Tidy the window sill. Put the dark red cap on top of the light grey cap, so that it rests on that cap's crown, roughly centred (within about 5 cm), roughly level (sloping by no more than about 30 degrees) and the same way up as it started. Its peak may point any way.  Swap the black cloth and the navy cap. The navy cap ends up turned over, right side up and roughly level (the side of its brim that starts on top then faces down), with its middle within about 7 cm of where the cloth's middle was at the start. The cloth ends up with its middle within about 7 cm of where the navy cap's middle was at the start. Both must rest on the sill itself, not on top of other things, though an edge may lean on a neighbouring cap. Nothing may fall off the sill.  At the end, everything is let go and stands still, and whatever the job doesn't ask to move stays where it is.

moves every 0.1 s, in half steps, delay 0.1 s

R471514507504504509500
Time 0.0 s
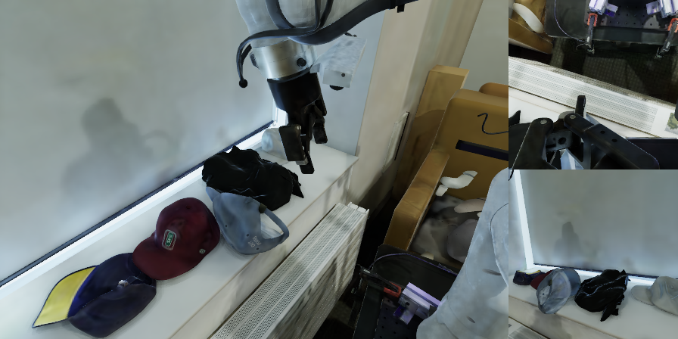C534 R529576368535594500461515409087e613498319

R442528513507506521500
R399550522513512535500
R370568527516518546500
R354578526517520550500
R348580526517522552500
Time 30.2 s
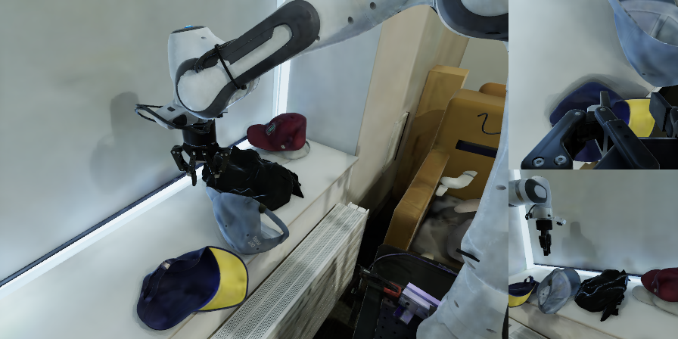C534 R471615407500600498599500488046e571508357

R554482652499564498500
R549486653497564497505
R545492653497564497500
R540498656496562499500
R539502660494562498500
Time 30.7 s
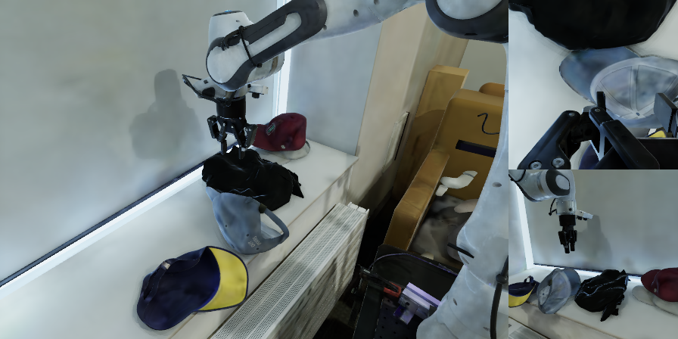C534 R487612436500600500587500451053e574509363

R538502664494562498505
R539502666494564498505
R529504649496556499506
R520506630496550499500
R506508599495538496500
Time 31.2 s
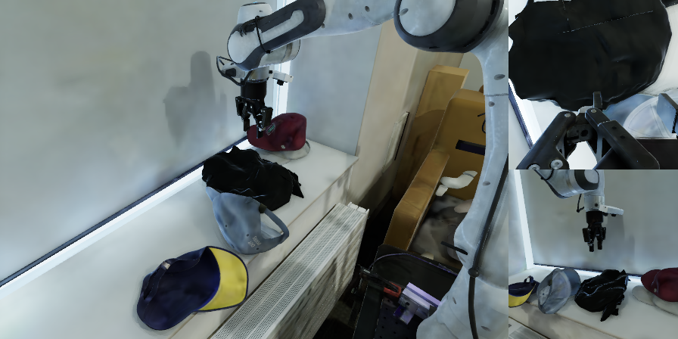C534 R500611465499600499563500423060e573516374

R497508578495530496500
R488508557497522497500
R486508542496516499500
R484510527497512497500
R485508519497508497500
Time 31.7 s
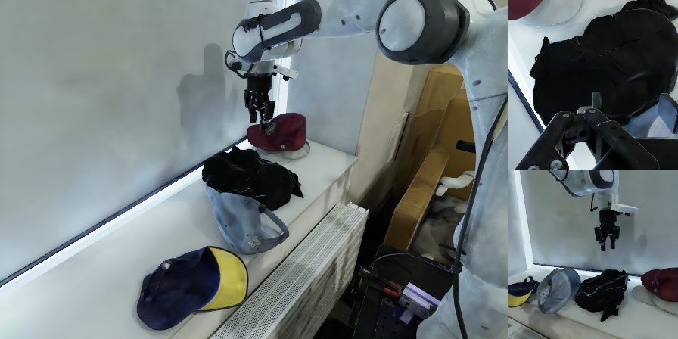C534 R503611476499600499551499414061e572522381

R484508512497506497500
R485508510499506498500
R485510508499506498500
R485510508499506498500
R485508508
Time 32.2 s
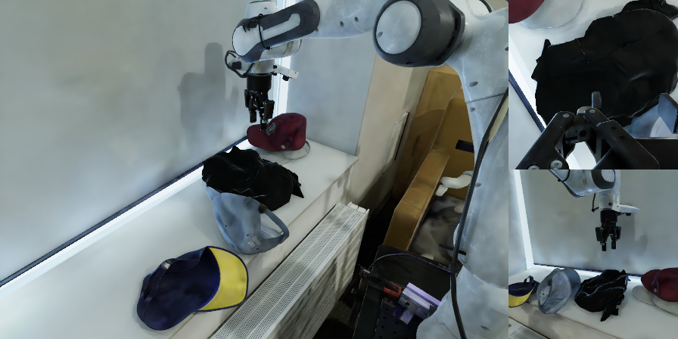C534 R503611477500600498550498413061e571523382

R487500511
R492494512
R499490510
R504492507
R505494504
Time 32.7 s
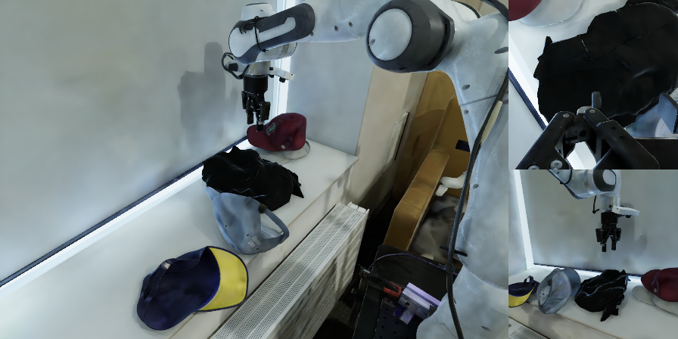C534 R500612478499600497548498412061e570526383

R506498502
R504500499
R503502497
hold
hold
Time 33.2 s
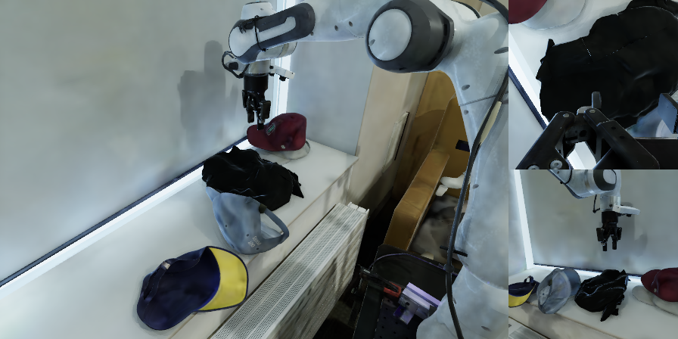C534 R501612478500600498548498412061e570526383

R503502497
R503502497
R503502497
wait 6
R494526492500496500500
R486554484502492501500
R476600473504486501500
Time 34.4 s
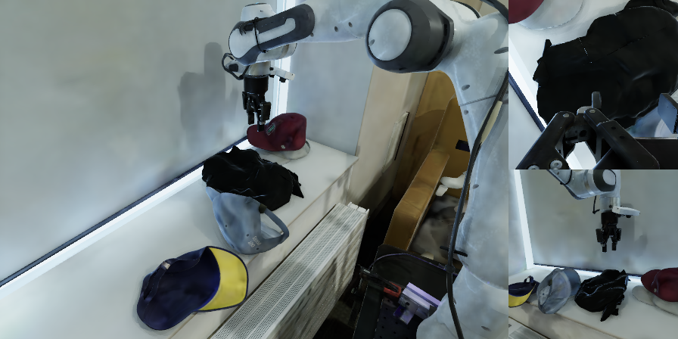C534 R501614478501600497549497413061e570526384

R468634466506482502500
R471658469503484503500
R475668479503486503500
R483656493501490502500
R489640503501492502500
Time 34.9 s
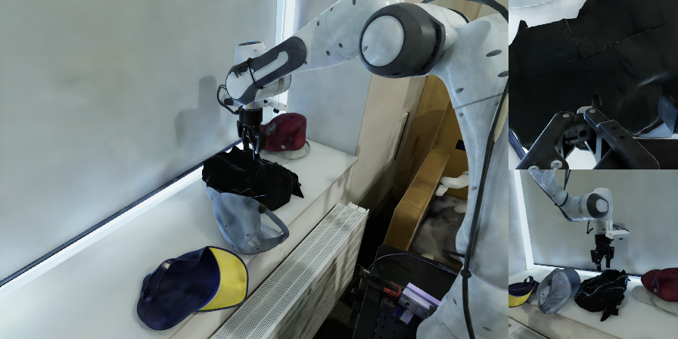C534 R497638471501600499554498416061e567529385

R490606512501494502500
R490578514503496503500
R489552516
R488536515
R488526513
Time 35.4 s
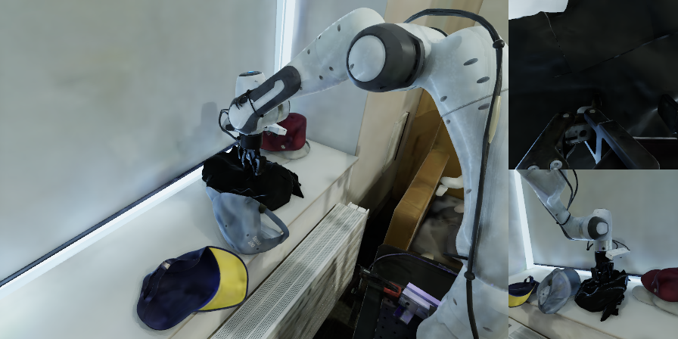C534 R497656470501600499555498417061e565536389

R489522511
R489520511
R489518511
R489516511501496502460
R489516511501496502460
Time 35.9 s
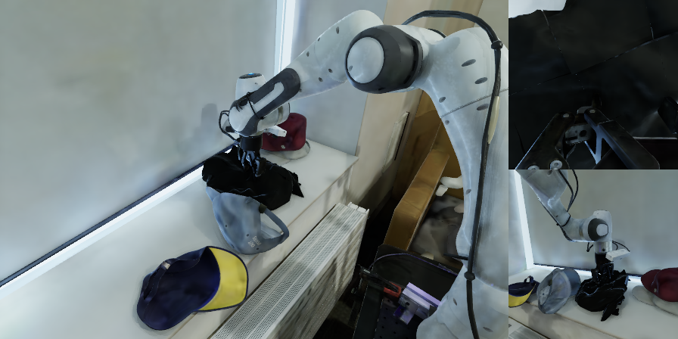C534 R497657471501600499555499417059e564537389

R489516509499496502460
R491514510499496502460
R490508512501496502460
R493502511501498502469
R495496509502498501478
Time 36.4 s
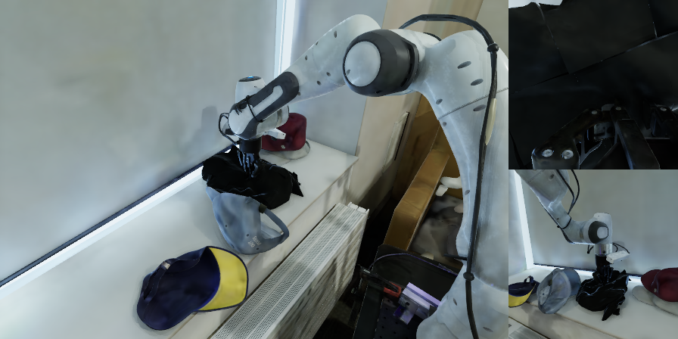C534 R496659471500600499556499417018e564538390

R496494505500500500485
R499494502500500500486
R501496498500500500486
R503498497
R504500495
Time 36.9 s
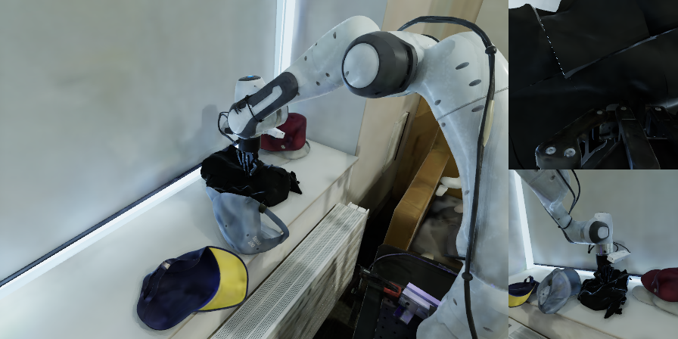C534 R496659472500600500557500418014e564539390

R504500495
R504500495
R504500495
R504500495
R504500495
R504500495
R504500495
R504500495
R504500495
R503498497
R503498497
R503498497
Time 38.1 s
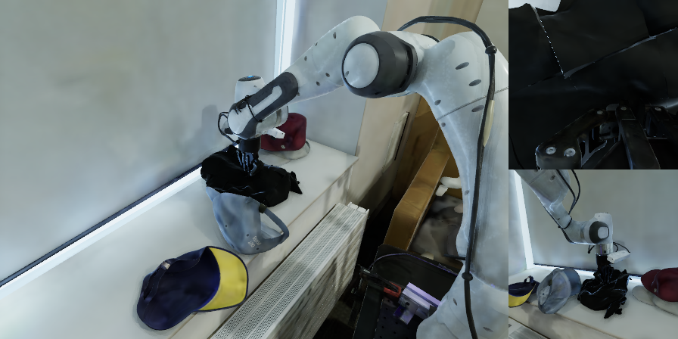C534 R496659472500600500557500418014e564539390

R503498497
R503498497
hold
hold
hold
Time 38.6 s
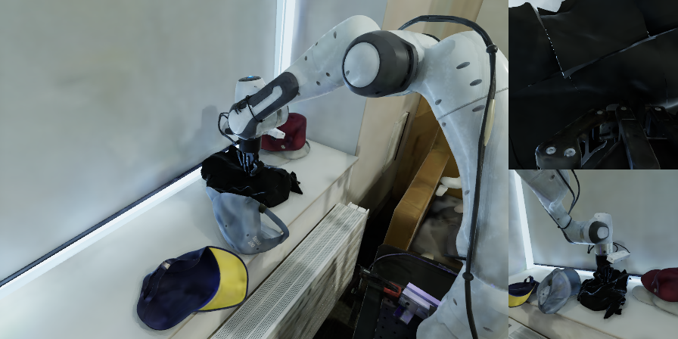C534 R496659472500600500557500418013e564539390

hold
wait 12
R498484501
R498468501
R498438501
R501412498
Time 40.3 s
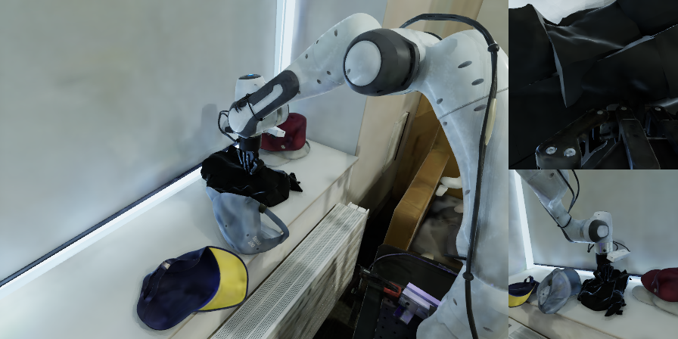C534 R496657472500600501557501418013e564537389

R502380492
R503358488
R501340488494500498490
R501332488494500500490
R499330489
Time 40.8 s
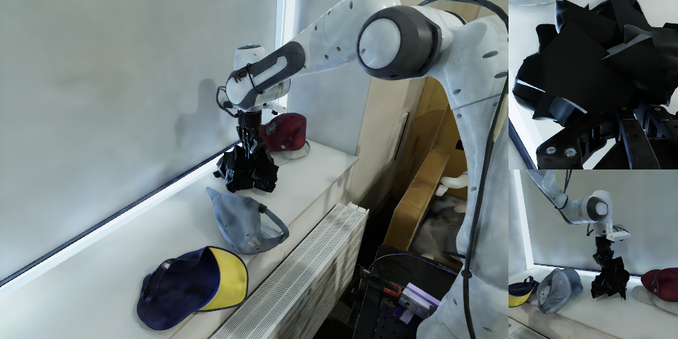C534 R496634473500600502556502417009e567528384

R497334489496500501495
R492336490497504503500
R486336490498508506500
R484358489500510506500
R482378489502514507498
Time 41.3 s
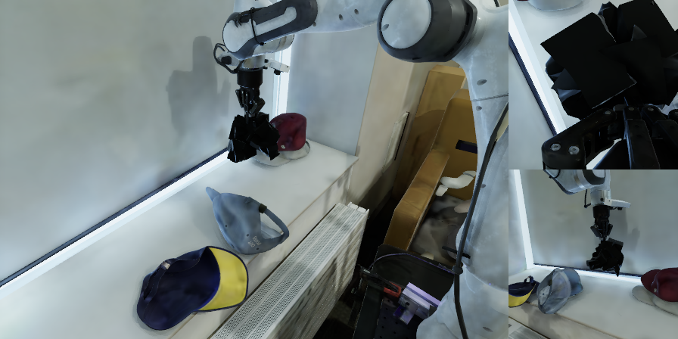C534 R496602472499600504555504416002e571519377

R483412487501514504498
R485438488499512504498
R486466490498510501498
R489484495498508501498
R489494495496506501498
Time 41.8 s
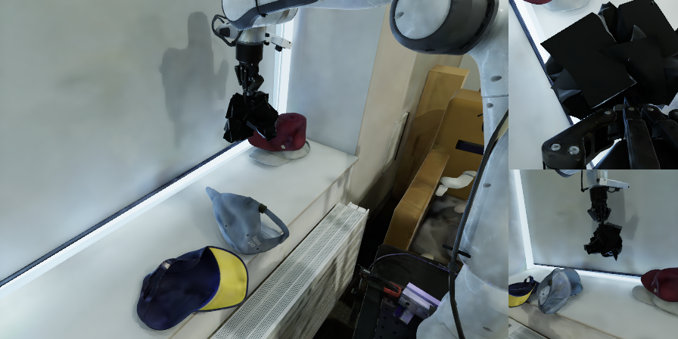C534 R495587471496600507551508414002e572516373

R491496495496506501498
R491496495496504501498
R491498495496504501498
R490498497
R492498500
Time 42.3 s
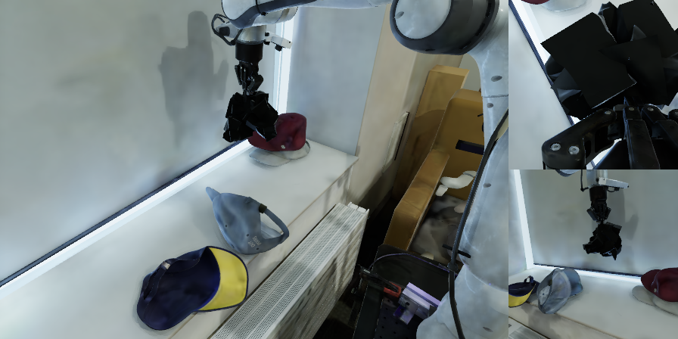C534 R495586471496600506549507413002e572516373

R493500504
R495504505
R495506505
R497504503
hold
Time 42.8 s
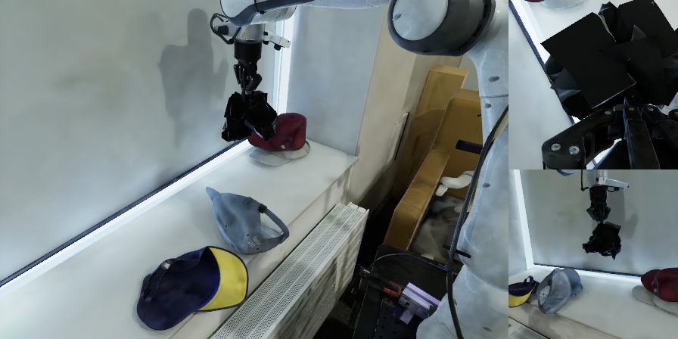C534 R494586471496600505549506413002e572516374

hold
hold
hold
hold
hold
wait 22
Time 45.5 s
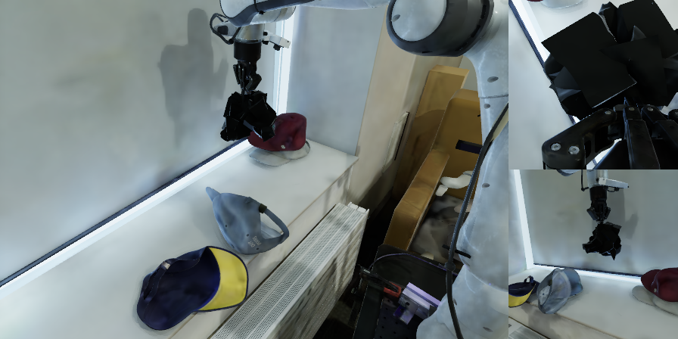C534 R493586471496600505549506413002e571517374

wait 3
R478500475500504500498
R457500451501506502498
R423498410501512504498
R397498383502516507498
R381496366502518509498
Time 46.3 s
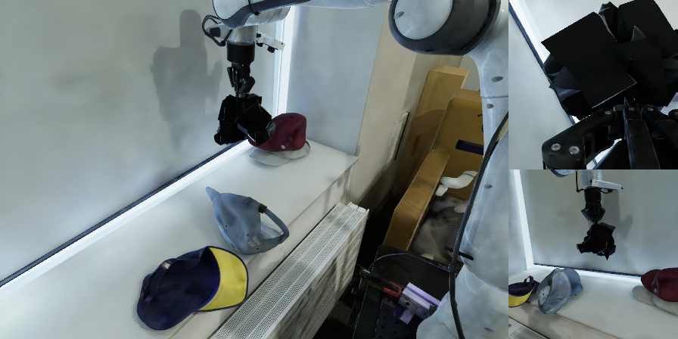C534 R487586463496600504547506412002e570515371

R381496359502520509498
R382498362501522511498
R385498367501522511498
R387502369501522511498
R386504371501522511498
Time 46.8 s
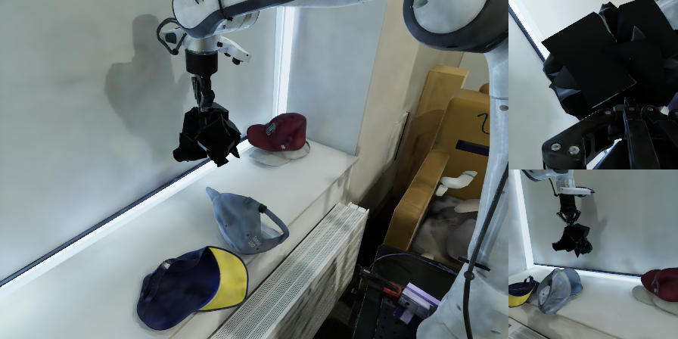C534 R464586435493600505537507407002e566511361

R384508373501522513498
R383512374501522513498
R383520376501520513498
R382526378501520513498
R378536379500520515498
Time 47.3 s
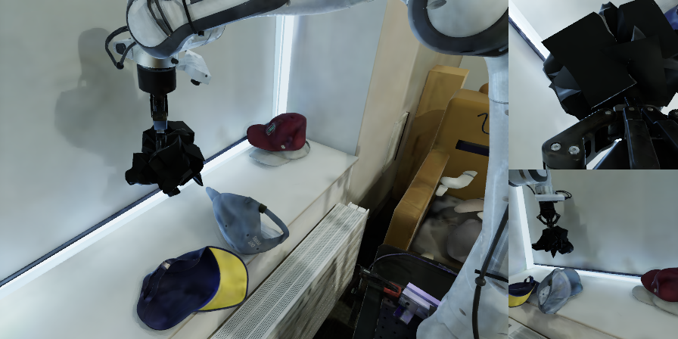C534 R444587407487599504526507404002e561511354

R375546381498520516498
R373552380498520516498
R371554381498520516498
R369554381498520516498
R365550380495520517498
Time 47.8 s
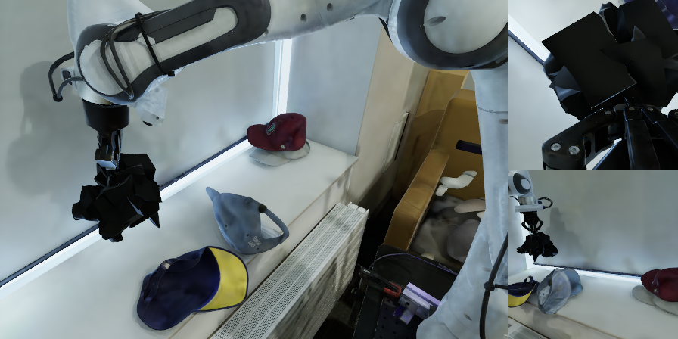C534 R424594380480598504515507401002e553515350

R365566386496520515498
R369584395494520513498
R390620426496516505498
R409652454498514499498
R431668485499510496498
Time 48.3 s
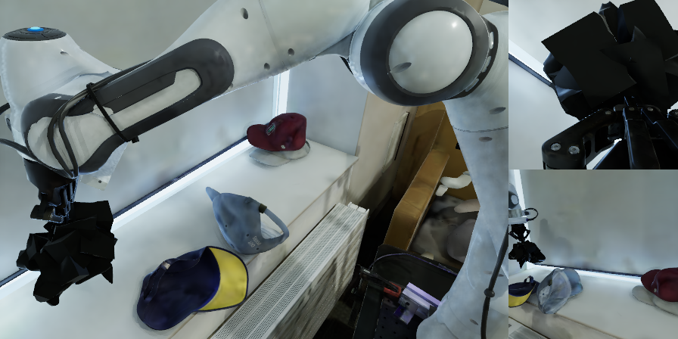C534 R408609356477597503506504400002e542524346

R446674506500508494498
R456658515499506496498
R462640517
R463608513
R470590510
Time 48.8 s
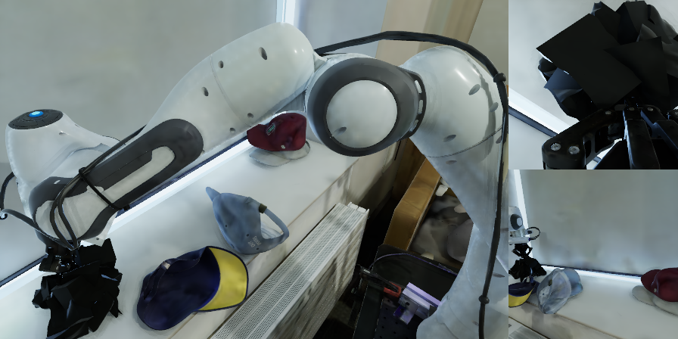C534 R403637355482598501504502400002e531538346

R479578509
R488580507
R493582509501504496498
R496582507502504494498
R499580504502504494498
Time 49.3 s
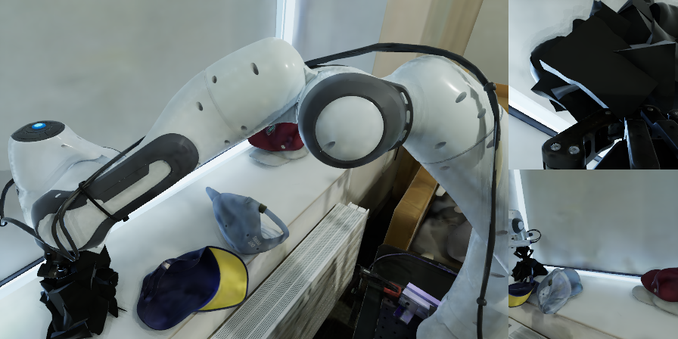C534 R400640355479598502504503400002e529542346

R501578502502504494498
R504576501500504494538
R506574502500504494538
R505572504500504494535
R501554504501504496527
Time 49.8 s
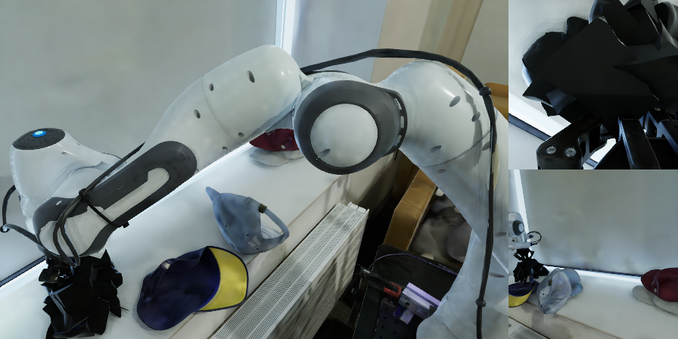C534 R401644355481598502504503400017e528544346

R493530504502504501518
R491518502502502501510
R487502503
R487488503
R491484502
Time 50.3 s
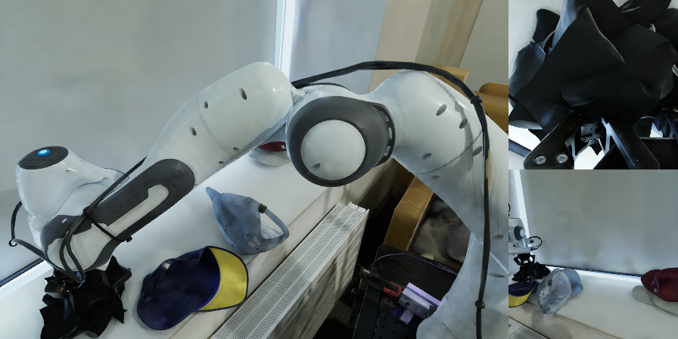C534 R401651355482598503502503400040e526549346

R496486501
R502494501
R506498500
R506500500
R506500500
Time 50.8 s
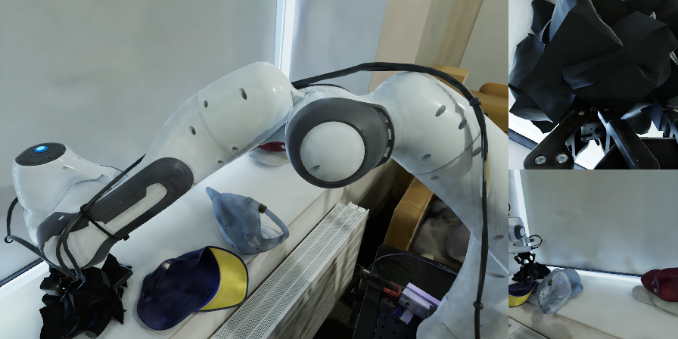C534 R399650356481598503502503400040e526549346

R506500500
R506500500
R506500500
R506500500
R506500500
R506500500
R506500500
R506498500
R504496501
R504496501
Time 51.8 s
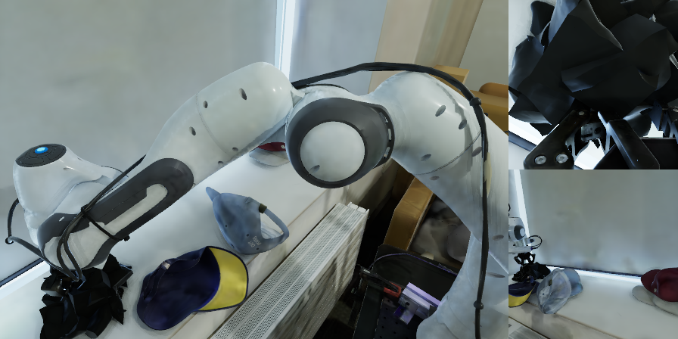C534 R400650356481598503502503400040e526549346

R504496501
R504496501
R502498501
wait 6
R502480501
R504458499
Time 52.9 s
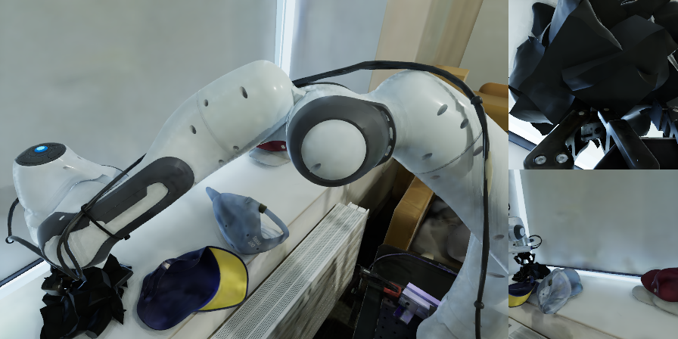C534 R400650356482598503502504400040e526548346

R509418498
R513386497
R534364497491510495500
R555356495480520490500
R590404496462542481500
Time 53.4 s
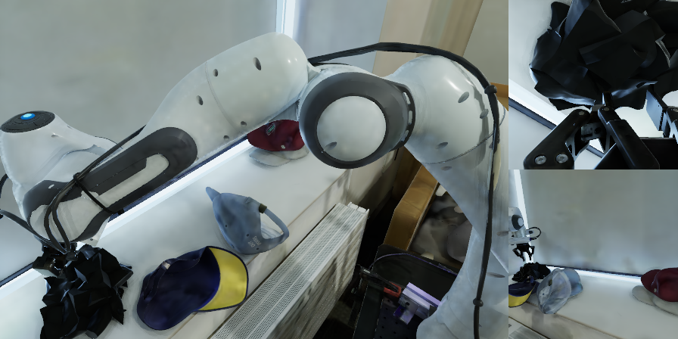C534 R402633357483598504500504400040e530540346

R618456499447560475500
R633496499438574468500
R636514494435580465500
R633506483435582464500
R628494473437584464500
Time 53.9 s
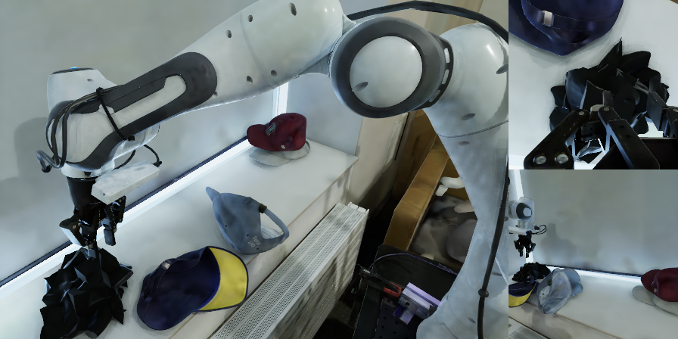C534 R424625360498597476459477412040e540528352

R622480465438584462500
R616472462440586461500
R611466460441586459500
R605464458443586459500
R596464460443586457505
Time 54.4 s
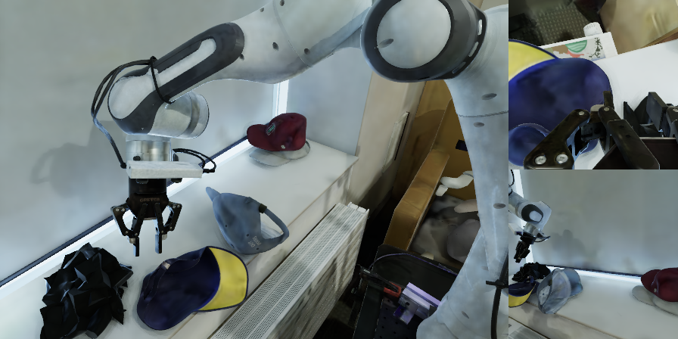C534 R448624356499580440415469458040e552520358

R589464462443586457505
R582466467441584457500
R576468471442584455500
R568474479442584455500
R560480485442584455500
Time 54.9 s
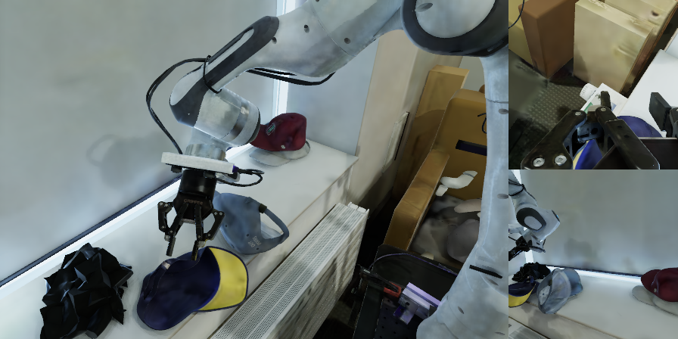C534 R466620350482555419402492517044e564512358

R554486492440584454505
R549490497440584454505
R544500506437582456505
R539508515437582458500
R537518525434582459500
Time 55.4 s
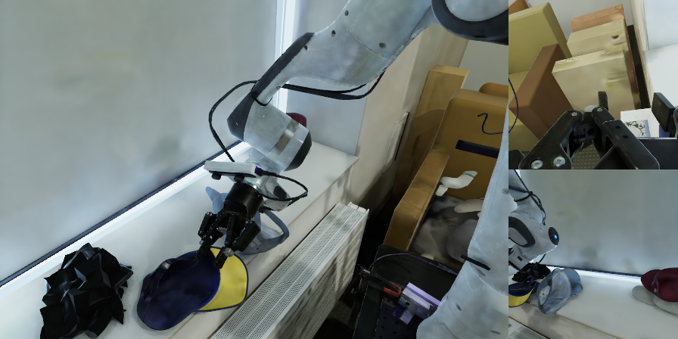C534 R479622348452533419426535558050e572507357

R535526532434582459500
R532538542432580461500
R531548552432580462500
R529560560429580464505
R528574566429582466505
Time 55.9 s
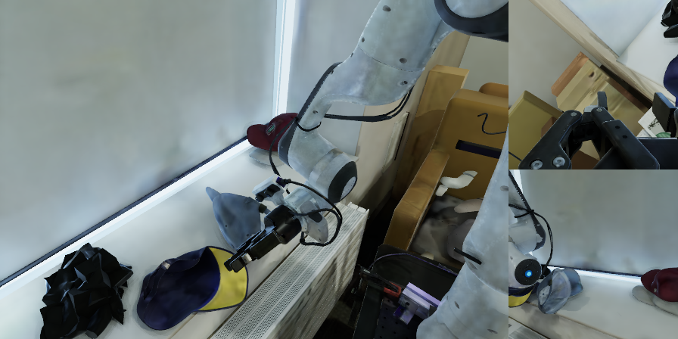C534 R488630352422520441474575560051e575507359

R530592571428582468505
R534606572427582472500
R531602569436572476500
R528596566443564480500
R516578556456550486500
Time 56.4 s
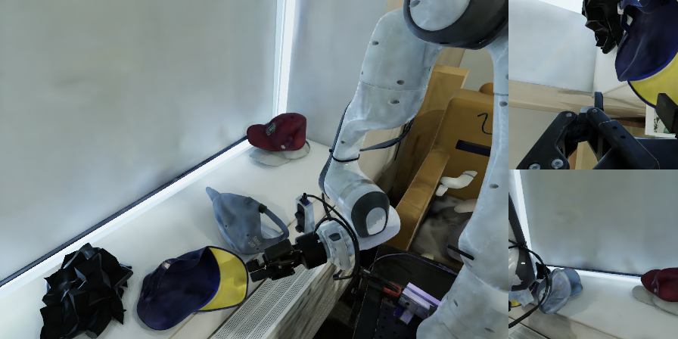C534 R498646361405521476515596525057e574512368

R507562550465540490500
R500544539476528496500
R495532534484522498500
R490522530490514499500
R486516527494510500500
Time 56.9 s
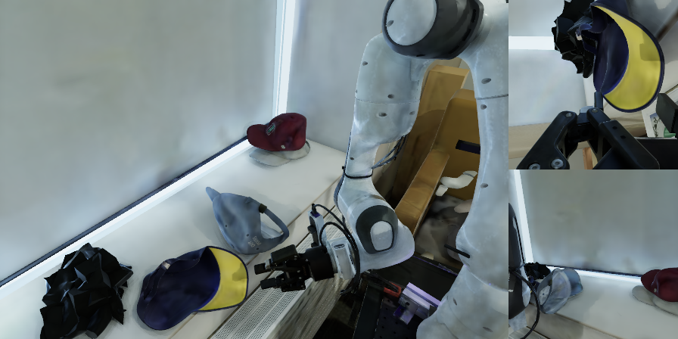C534 R502654365403524491524597504057e572518376

R485512525498508501500
R485510525498506501500
R485510523498506499500
R485510523
R486510519
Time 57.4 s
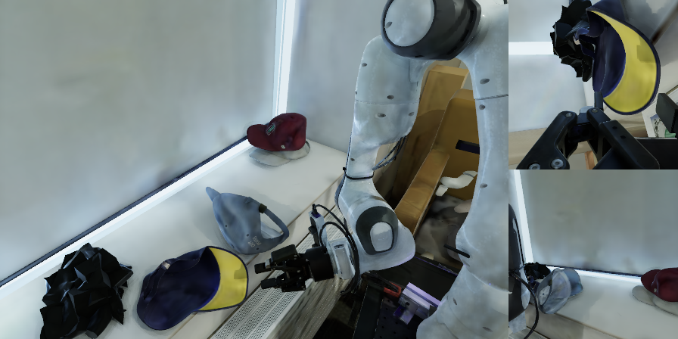C534 R502655366403524493524597502057e572519377

R488510513
R490508506
R494506500
hold
hold
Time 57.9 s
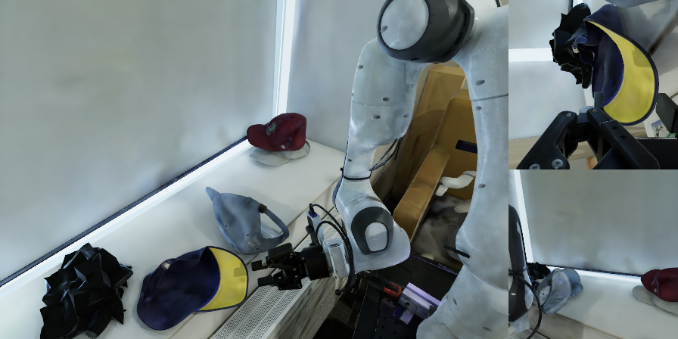C534 R500656368403524494524597500057e571520378

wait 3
R500512500
R496522499
R490540499504498499500
R482556497
R468558495
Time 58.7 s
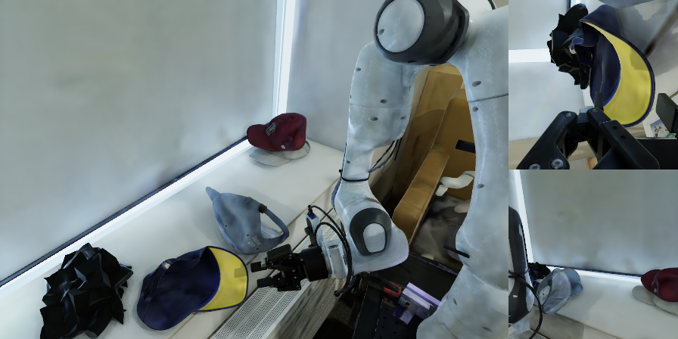C534 R499658369403524494524597500057e570522380

R457554492
R453542489
R454530487504496499500
R463522490504496499500
R473518493506496500500
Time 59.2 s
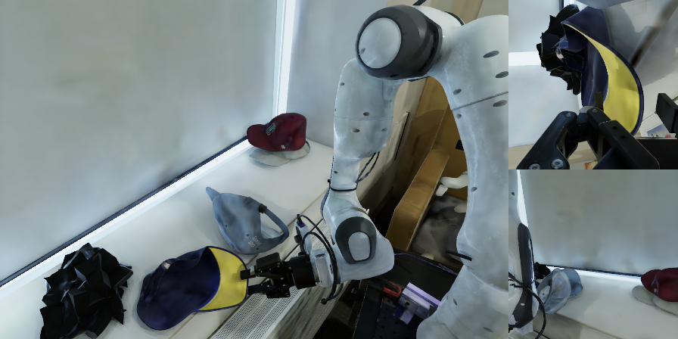C534 R492664369403524495524597499057e566529384

R483514493506496500500
R489514493505496497500
R495512495505498497500
R496510493505498497500
R498510493504498499460
